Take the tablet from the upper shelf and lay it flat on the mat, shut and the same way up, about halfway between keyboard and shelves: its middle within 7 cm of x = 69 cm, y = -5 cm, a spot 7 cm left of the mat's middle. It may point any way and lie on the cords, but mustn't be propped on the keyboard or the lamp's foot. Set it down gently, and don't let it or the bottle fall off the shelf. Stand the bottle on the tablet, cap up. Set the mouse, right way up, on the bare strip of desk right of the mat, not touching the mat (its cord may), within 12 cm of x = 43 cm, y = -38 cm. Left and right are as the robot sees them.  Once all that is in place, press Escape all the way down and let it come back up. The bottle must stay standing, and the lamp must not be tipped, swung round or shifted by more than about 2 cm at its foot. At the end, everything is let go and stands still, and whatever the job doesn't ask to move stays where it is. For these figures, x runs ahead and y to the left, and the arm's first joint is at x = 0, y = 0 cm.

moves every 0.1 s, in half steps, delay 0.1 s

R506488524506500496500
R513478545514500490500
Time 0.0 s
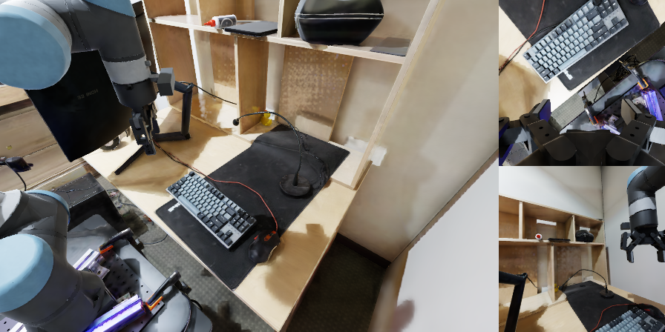C542 R444581360499600501523502403085

R523458588526502482500
R532442621537502475500
R537428648545502472500
R541418665549502467500
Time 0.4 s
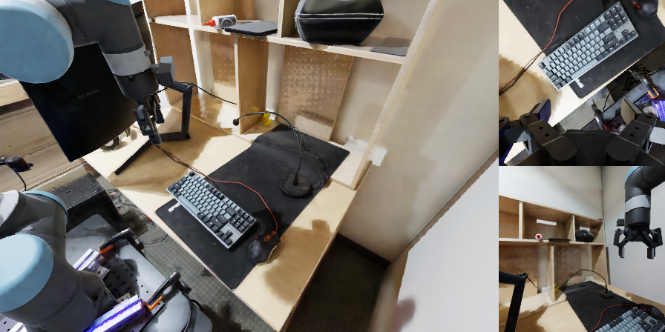C542 R447577368505599510522509403085

R542412674551502466500
R542410678553504466500
R544408681554504465500
R544408681554504465500
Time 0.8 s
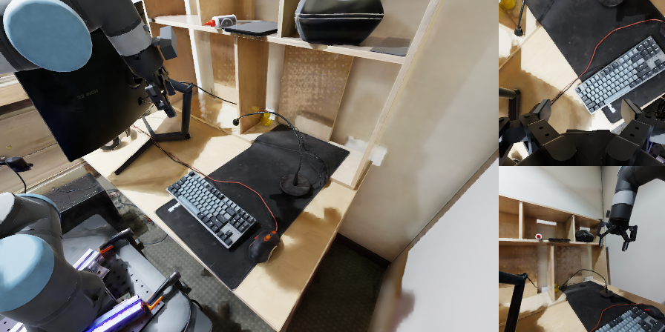C542 R453565391521592533524528407085

R544408681554502465500
R542408680554502465500
R542408680554502465500
R542408680554502465500
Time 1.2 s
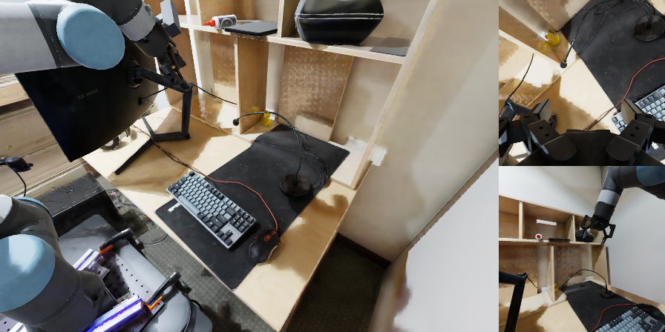C542 R459554413535578552528544415085

R541410677554502465500
R541410675553502466500
R535424652545502470500
R529436628539502476500
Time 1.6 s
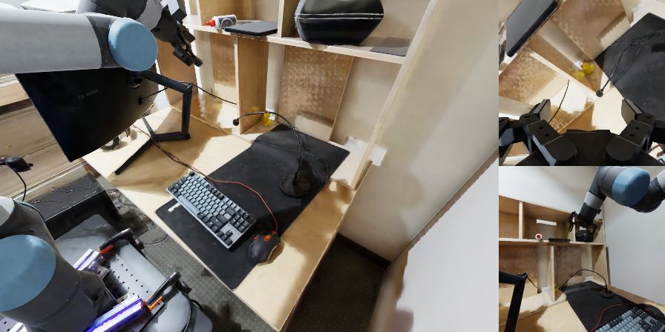C542 R464543434546559567535557426085

R518458588526502482500
R511476555517502489500
R506488530508502495500
R501496515
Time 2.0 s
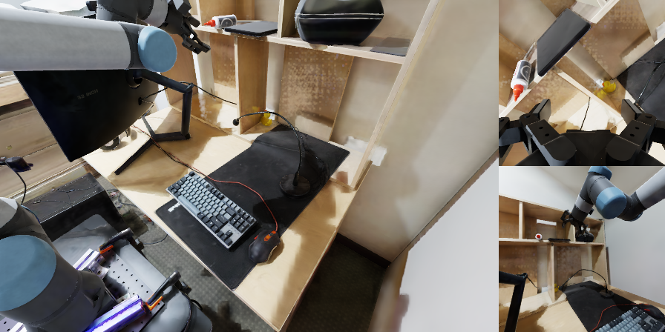C542 R467538444550548572539562432085

R500500506
R499502504
hold
hold
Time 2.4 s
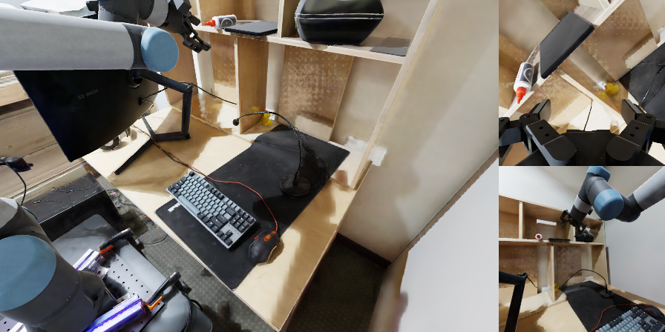C542 R467537445551547572539562432085

hold
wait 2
R512502513513502505461
R522502527524506509461
R541504551546514519461
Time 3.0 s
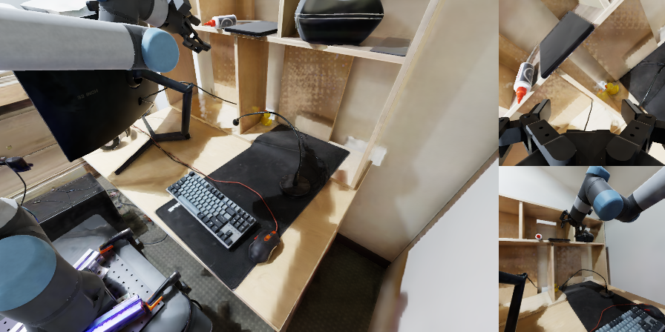C542 R467537446551546573538564434085

R557508570563520526490
R570510586577524533475
R578508595587526535489
R583508599591528536500
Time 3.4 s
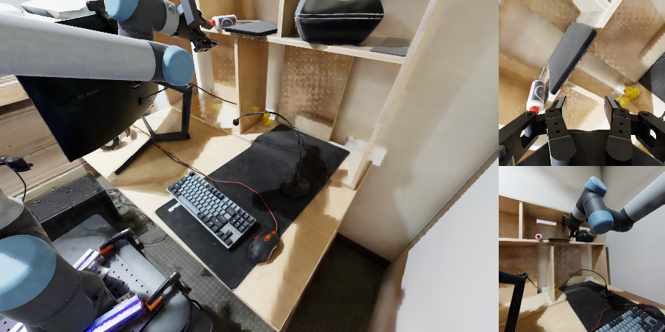C542 R473538453553533578527581447046

R584508600593528537500
R581508597584526533500
R578508593574522530500
R570506586556516523500
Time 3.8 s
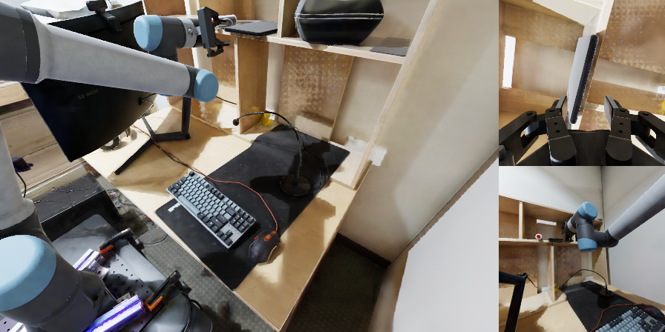C542 R484539467560509580507598483046

R564506579539512517500
R559504571524506509500
R553504565513504505500
R540502547507502503500
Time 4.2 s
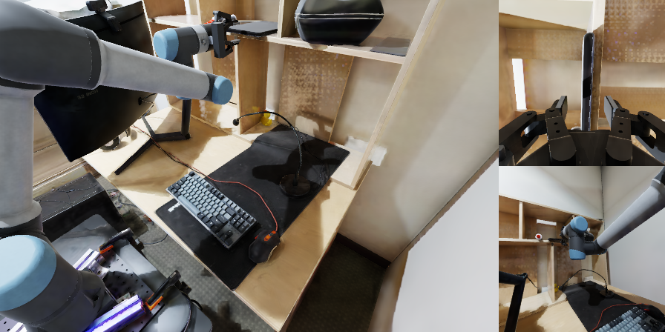C542 R492539476563501578500600498046

R527502531
R515502518
R507502509
R505502504
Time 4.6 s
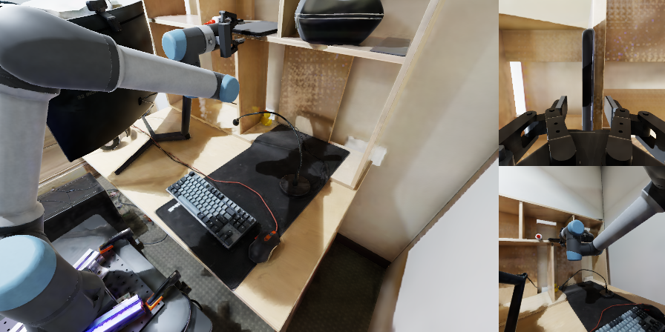C542 R495539480563500578500600500046

hold
hold
hold
hold
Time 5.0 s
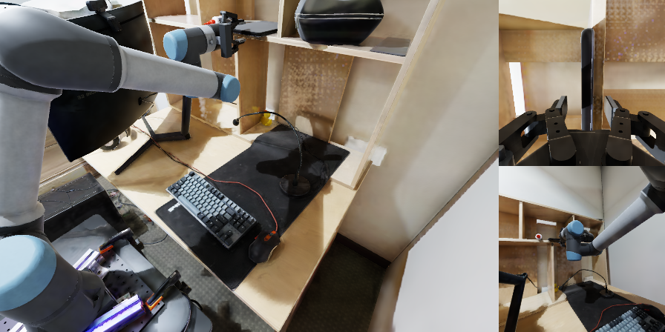C542 R495540481563500578500600500046

hold
R499500497500500500460
R499500497500500500460
R499500497500500500460
hold
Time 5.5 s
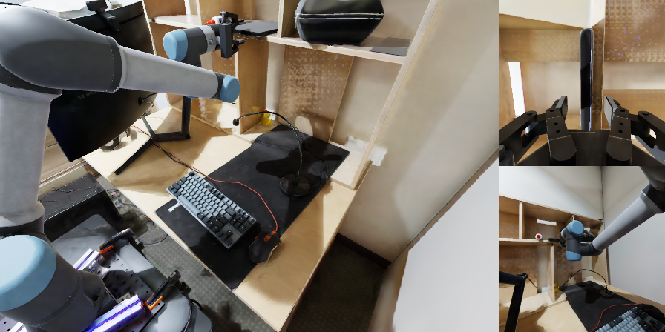C542 R495540481563500578500600500038

R499496497500500500469
R501496498500500500483
R500496500500500500487
R500496500500500500487
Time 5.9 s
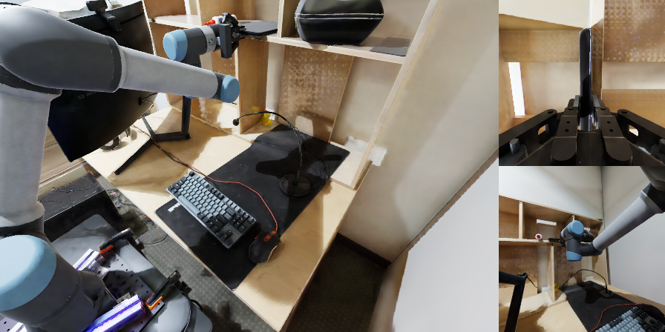C542 R495540480563501578499600500013

R500496500500500500487
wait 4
R490484488
R479470475
R456466445
R436466421
R411472390
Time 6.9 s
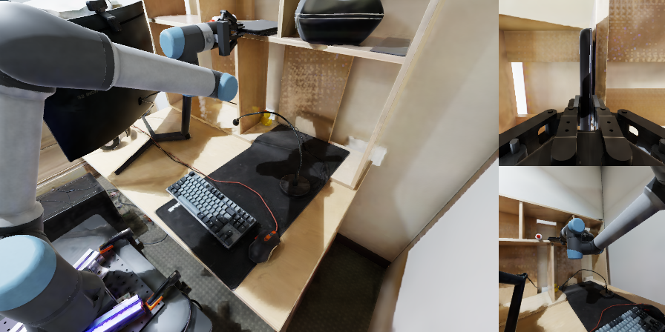C542 R492537477563501577499600499013

R391478370
R377484354
R368488344
R366490339
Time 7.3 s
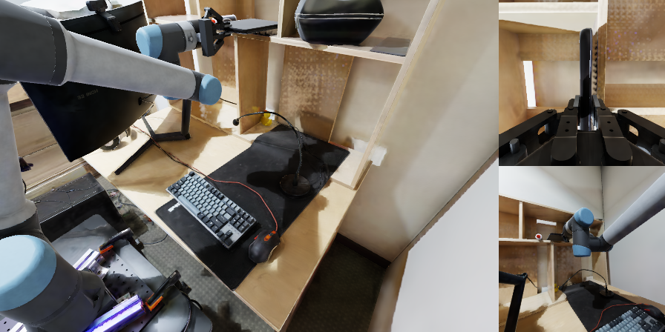C542 R481535463563501577499600499013

R364492338
R370498334
R375502332497500501490
R422532332488498508490
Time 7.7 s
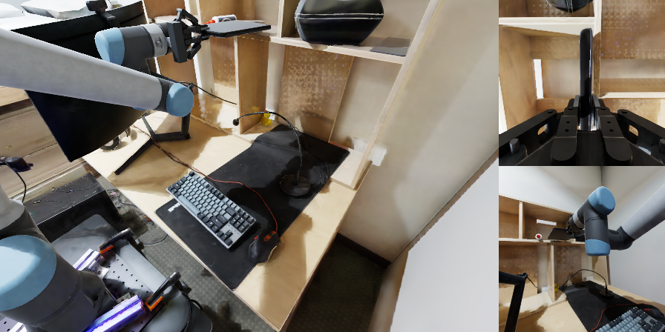C542 R466534444563501577499600499013

R465560335479498516490
R517590346470496523490
R554610356464496529490
R576624364460496532490
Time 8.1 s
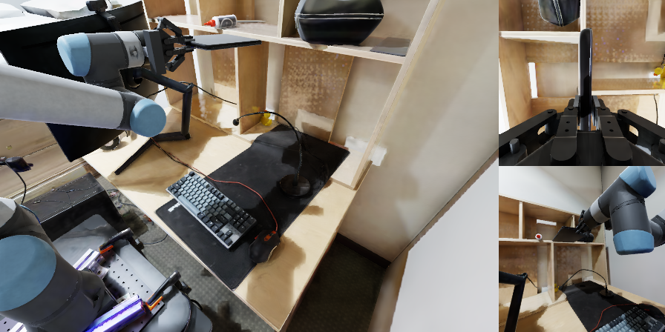C542 R460540424562511577494599492013

R589630369458496533490
R595642382458496533490
R597650395458498533490
R596662425460498532490
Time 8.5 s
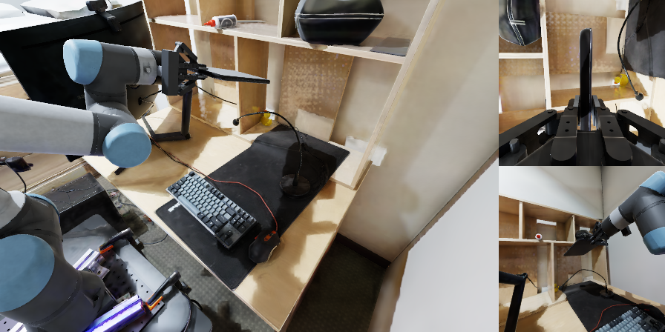C542 R473558407558535574479594472013

R593672451463498531490
R585680489469498527490
R578686519472498524490
R571686544475498521490
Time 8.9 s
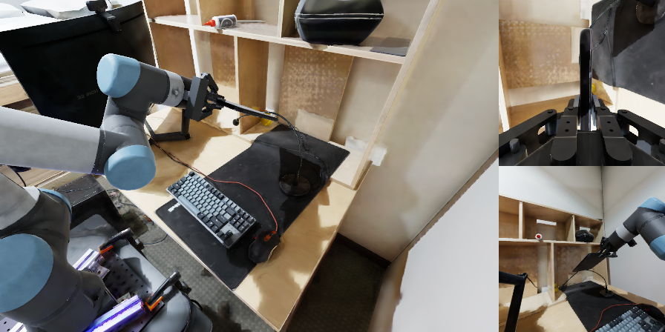C542 R482575402552551568469586459013

R565682561478498518490
R554658561482500513490
R545634557486500510490
R531592542492500505490
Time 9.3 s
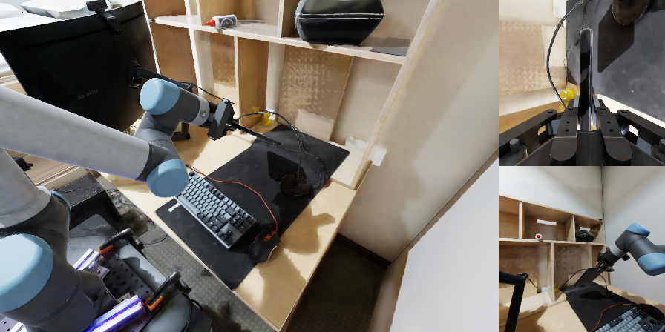C542 R491599409547562562462578451013

R519558529495500502490
R511530517
R505514510
R502506507
